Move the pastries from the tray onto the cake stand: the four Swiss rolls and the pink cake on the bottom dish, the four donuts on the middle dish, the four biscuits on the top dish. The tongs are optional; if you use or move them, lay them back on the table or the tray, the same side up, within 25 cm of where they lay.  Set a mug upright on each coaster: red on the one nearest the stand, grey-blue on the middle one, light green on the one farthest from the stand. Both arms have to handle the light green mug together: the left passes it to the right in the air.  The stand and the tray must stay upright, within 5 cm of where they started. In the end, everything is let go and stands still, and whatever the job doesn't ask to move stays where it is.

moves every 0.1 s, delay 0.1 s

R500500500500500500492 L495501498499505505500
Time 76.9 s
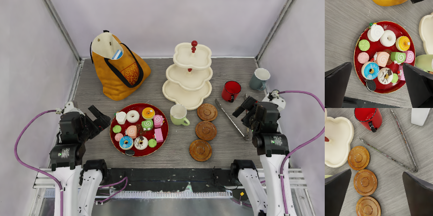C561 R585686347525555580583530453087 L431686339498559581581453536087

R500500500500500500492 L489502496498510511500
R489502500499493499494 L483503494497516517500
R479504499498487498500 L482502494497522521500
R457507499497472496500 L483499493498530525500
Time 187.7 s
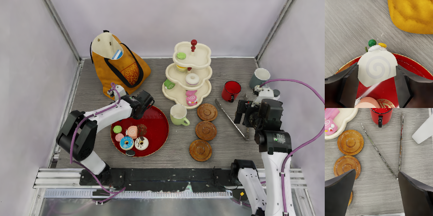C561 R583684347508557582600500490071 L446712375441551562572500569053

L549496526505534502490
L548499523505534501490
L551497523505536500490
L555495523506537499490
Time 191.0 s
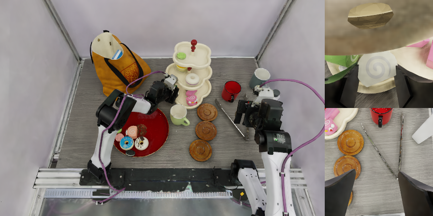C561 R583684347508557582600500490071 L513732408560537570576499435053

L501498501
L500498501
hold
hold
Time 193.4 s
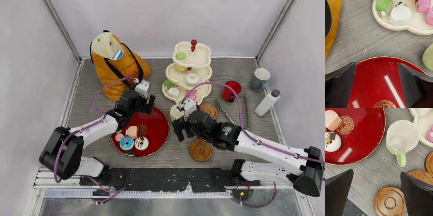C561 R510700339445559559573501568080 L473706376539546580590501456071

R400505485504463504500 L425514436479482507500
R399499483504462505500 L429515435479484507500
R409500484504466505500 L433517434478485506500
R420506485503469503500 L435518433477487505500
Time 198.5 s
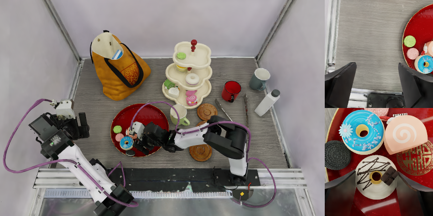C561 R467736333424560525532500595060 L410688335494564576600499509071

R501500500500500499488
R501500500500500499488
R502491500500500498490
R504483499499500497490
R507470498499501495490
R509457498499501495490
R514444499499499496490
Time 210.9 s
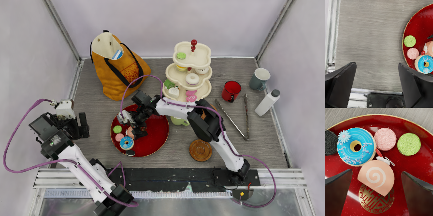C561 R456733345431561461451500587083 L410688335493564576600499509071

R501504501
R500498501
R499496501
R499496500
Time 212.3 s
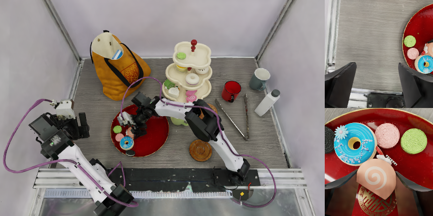C561 R456735345431561460450501587054 L410688335493564576600499509071

R500497500500500500483
R500497500500500500483
R500497500
R500497500
R501488500
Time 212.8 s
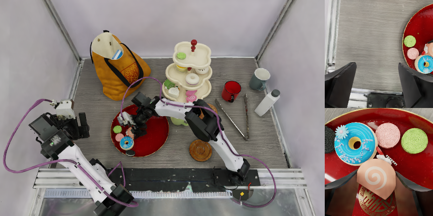C561 R456735345432561460450501587054 L410688335493564576600499509071

R502480499500500499490
R502471499
R502464498500500499490
R509455496498501497490
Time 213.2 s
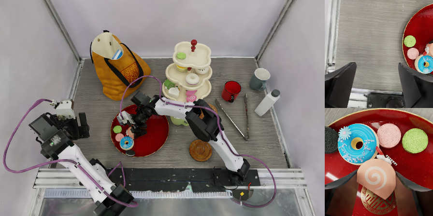C561 R457732344433562459450504587054 L410688335493564576600499509071

R516447494497502496490
R518440505499508502490
R517436516503514509490
R533440527503523512490
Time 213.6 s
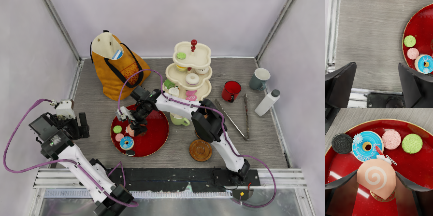C561 R460717344432561461453504588054 L410688335493564576600499509071

R547448533502529513490
R565458533500533511490
R574463532499536509490
R581469529498536508490
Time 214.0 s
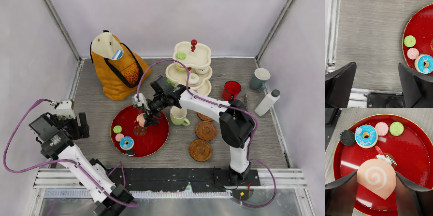C561 R476704350419555478475501597054 L410688335493564576600499509071

R583474527498535507490
R583484527500533507490
R582493526500531506490
R579505525502529506490
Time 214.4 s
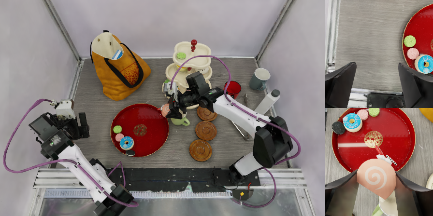C561 R507694358413548510512501599054 L410688335493564576600499509071

R577512525503527506490
R571519526504525507490
R566521527505523507490
R557516536508523510490
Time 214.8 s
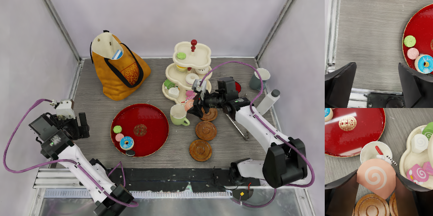C561 R532699365418544537541499591054 L410688335493564576600499509071

R551511544511525512490
R541506547513524513490
R535505546513523512490
R529506544512521512490
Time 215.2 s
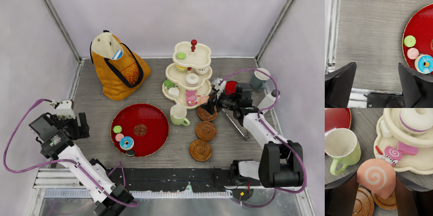C561 R546703375425535557560498580054 L410688335493564576600499509071

R528507542511521511490
R527506541512522510490
R526504541513522510490
R525502540514522510490
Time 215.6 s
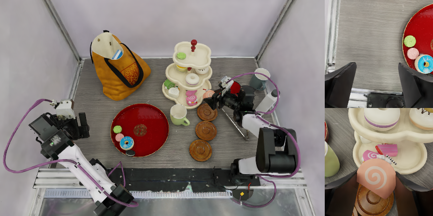C561 R553707387434522572574498568054 L410688335493564576600499509071

R525500540515522510490
R526495540517524511490
R527490541519525511490
R518506528510518507490
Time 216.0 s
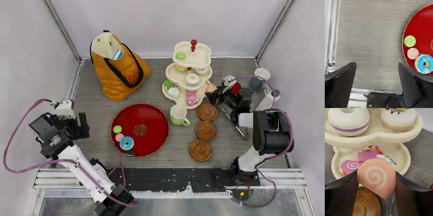C561 R558710398446510584584498554054 L410688335493564576600499509071

R510523516501511504490
R505517508499506502490
R503509505500505501490
R502499505503504501490
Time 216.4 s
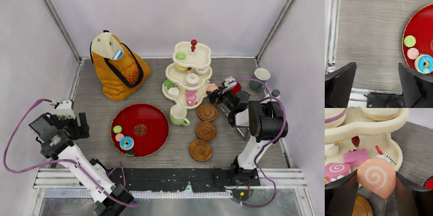C561 R560717401451511586587501549054 L410688335493564576600499509071

R503495505504504501490
R503495505504504501490
R503496505504504501490
R503497504503504501490
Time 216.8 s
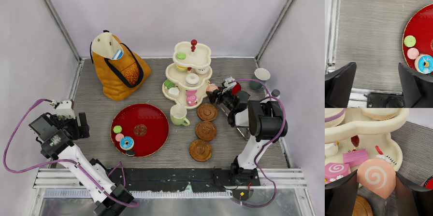C561 R561717401452510587588500548054 L410688335493564576600499509071

R502498503502503501490
R502498501
hold
hold
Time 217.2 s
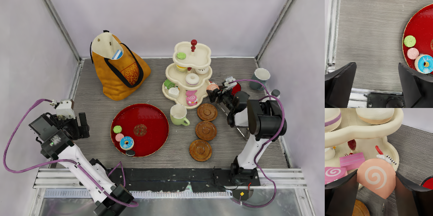C561 R561715403455507589589499546054 L410688335493564576600499509071

R499503498
R499504498
R499504498
R499504498
R499503498
R499503498
R495509507498500499490
R490516517497500499490
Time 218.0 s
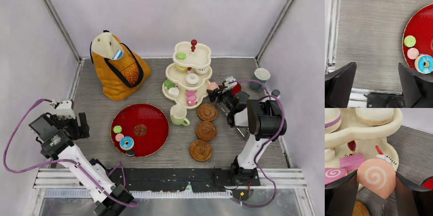C561 R561716403455507589589500546054 L410688335493564576600499509071

R486521528
R485517537
R490510535503502499490
R493506529505502499490
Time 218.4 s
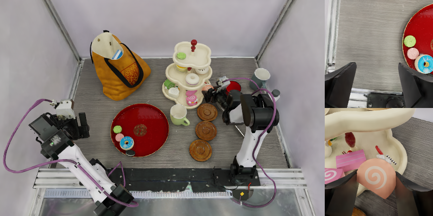C561 R555726409453513587588502547054 L410688335493564576600499509071

R496504521505501499490
R498506517504501500490
R499507512
R501505508
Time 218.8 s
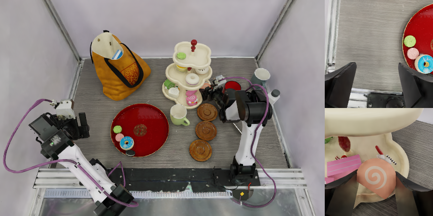C561 R553729413453511588588501547054 L410688335493564576600499509071

R503499507
R504497506
R503497506
R503497506
R504497506
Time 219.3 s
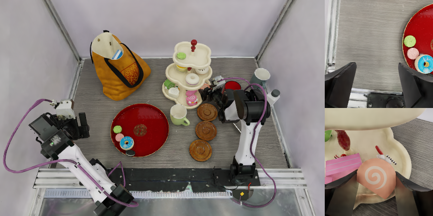C561 R553729414453510588588501547054 L410688335493564576600499509071

R503498505
R502499503
hold
hold
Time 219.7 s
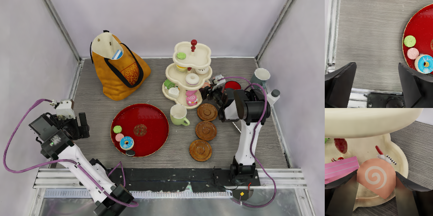C561 R554729415454510588589500546054 L410688335493564576600499509071

hold
hold
hold
hold
R499500500500499500514 L500500500500500500507
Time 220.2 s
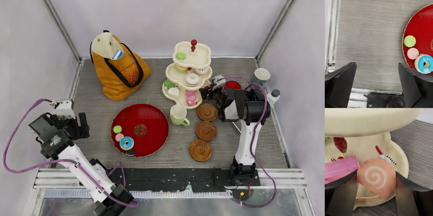C561 R554729415454510588589500546054 L410688335493564576600499509071

R499499500500500500514 L500499500500500500507
R499500500500500500513 L507503500500499500505
R500500499 L514507501501497500500
R501499498 L519510501501495500500
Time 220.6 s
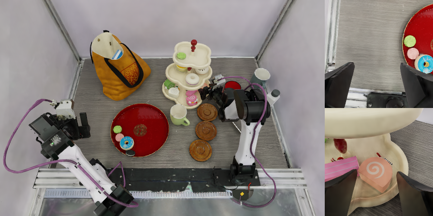C561 R554729415454510588589500546067 L411689335494565576600499508078

R501498497 L518511501501492499500
R502492494499499500500 L510507502502488499500
R503487490 L504507503502486499500
R506479482 L502507504502485500500
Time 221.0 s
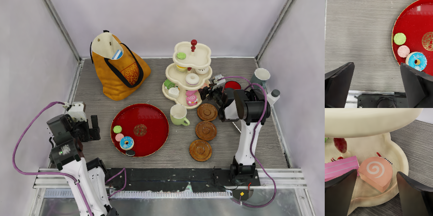C561 R554730415454512588589501546067 L420693334496564576600499507078

R509470475 L502505504503486501500
R510467468502497500500 L504504505504488501500
R510469466502496500500 L502503505504488500500
R515481462496500498500 L503503505505488500500
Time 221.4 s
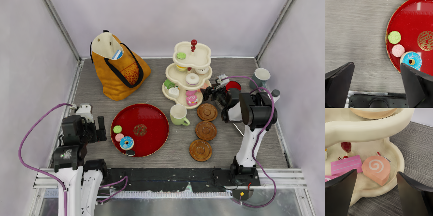C561 R557721409454510588589501546067 L426696334495565576600499507078

R520491458490504496500 L504502506505489500500
R522498453484510495500 L508502507506490500500
R525503449481514493500 L508502507506490500500
R524504449481514493500 L510503508506490500500
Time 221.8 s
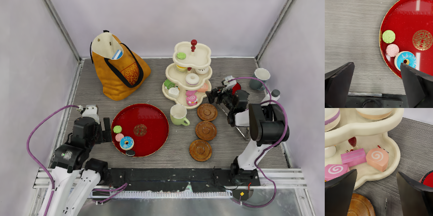C561 R562714398460517590591503541067 L432697334496564577600498506078

R522506450481514493500 L511505509506489500500
R520507452481512494500 L516507510506489499500
R519509452481512494500 L520508510506489498500
R518510451481511495500 L531510512508489495500
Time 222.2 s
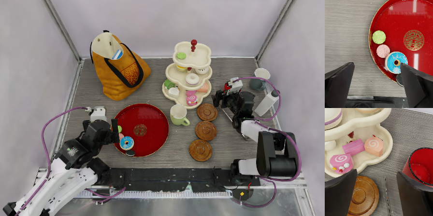C561 R567707387471527592596502529067 L440701335498563578600497505078

R518510451481511495500 L539512515510489491500
R518508452482511495500 L541522514509495492500
R518505453482512496500 L537528512507499493500
R519498454483513496500 L516529506504501500500
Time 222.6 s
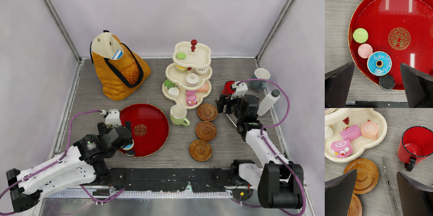C561 R571706374481540590598502520067 L452709336501562578600494503078

R519491456484513497500 L500527500501502506500
R519488454485514497500 L495515500501501506500
R520489451484514498500 L494507501502500505500
R520491446482515498500 L497500503503500503500
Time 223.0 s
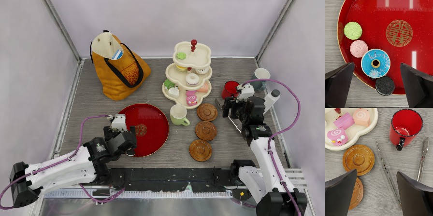C561 R576698363493548587600500509067 L453716335501564577600497502078

R521491443480515499500 L497499504503500503500
R519490445481515500500 L497499503503500503500
R518490448483514500500 L496500503502500504500
R512484467492509500500 L496499503502499503500
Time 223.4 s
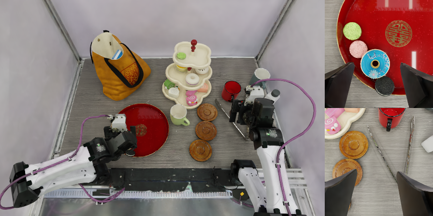C561 R581690350503558581600500496067 L453716335501563577600497501078

R508477486501506500500 L496499503502499503500
R505483497504503500500 L497499502502499502500
R503490500503502500500 L498500502
R503496499
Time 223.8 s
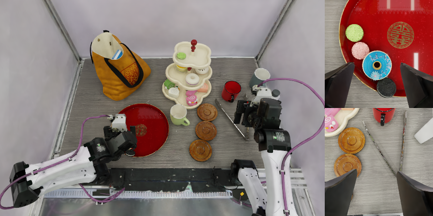C561 R582685347506558581600500493067 L452716336499562579600499502078

R502497499
R502497499
R501497499
R501497499
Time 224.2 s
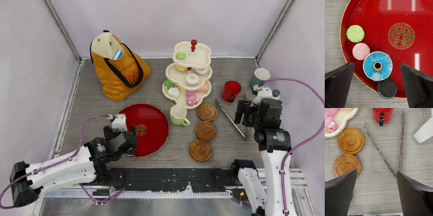C561 R583685347507558581600500492067 L452716336499562579600499502078

R500497499
hold
hold
hold
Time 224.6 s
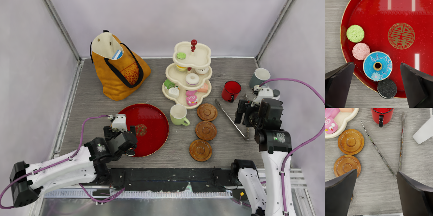C561 R583684347507557582600500492067 L452716336499562579600499502078

hold
L500508499
L500515499
L501521499
L503520500
